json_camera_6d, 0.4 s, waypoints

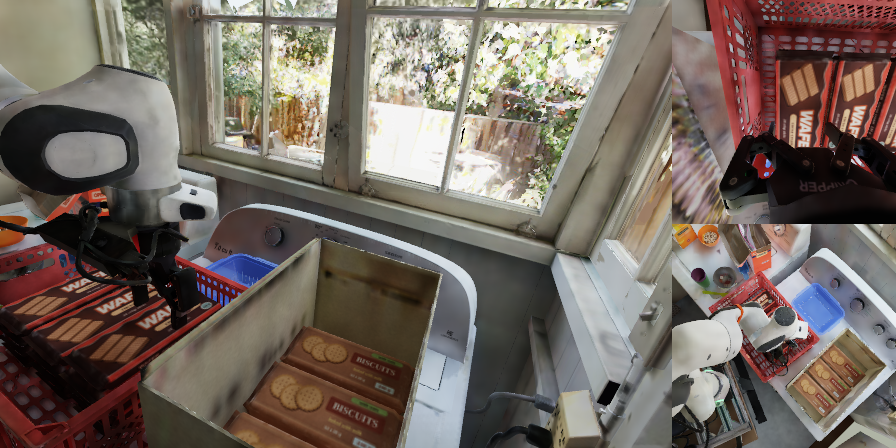R -273 142 512, -11 92 39, -87 -28 41, 88. Camera 482, 11 -92 -38
{"arm": {"position": [-0.273, 0.142, 0.512], "rotation": [-0.479, 0.291, -0.828, -0.871, -0.276, 0.407], "gripper": 0.088}}

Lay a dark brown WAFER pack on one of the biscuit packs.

{"arm": {"position": [-0.276, 0.163, 0.521], "rotation": [-0.477, 0.286, -0.831, -0.872, -0.275, 0.406], "gripper": 0.088}}
